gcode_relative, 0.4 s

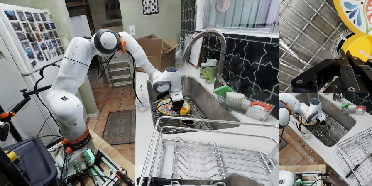R 610 -230 109, 20 -2 -98, 98 -9 20, 4. Camera -124 -642 697, 61 66 -44, 69 -72 -12

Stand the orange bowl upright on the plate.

G91 G1 X66.9 Y53.5 Z-16.2 A-0.2 B-0.2 C8.8 S0.1
